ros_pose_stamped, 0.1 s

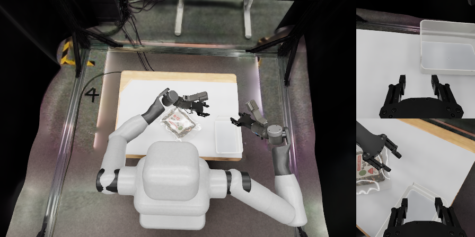R 348 -330 216, 56 43 -70, 55 -83 -7, 49. L 411 -187 137, -2 -82 -57, -100 -3 8, 46. Camera -26 -10 1309, 31 -1 -95, 2 -100 1
right_pose: {position: {x: 0.3478, y: -0.3297, z: 0.2156}, orientation: {x: -0.888, y: -0.252, z: -0.358, w: 0.141}}
right_gripper: {position: 0.0494}
left_pose: {position: {x: 0.4109, y: -0.1870, z: 0.1365}, orientation: {x: 0.649, y: -0.603, z: 0.309, w: 0.346}}
left_gripper: {position: 0.0463}

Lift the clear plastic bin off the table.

right_pose: {position: {x: 0.3478, y: -0.3297, z: 0.2155}, orientation: {x: -0.888, y: -0.253, z: -0.358, w: 0.141}}
right_gripper: {position: 0.0489}
left_pose: {position: {x: 0.4089, y: -0.2041, z: 0.1307}, orientation: {x: 0.648, y: -0.604, z: 0.309, w: 0.346}}
left_gripper: {position: 0.0455}
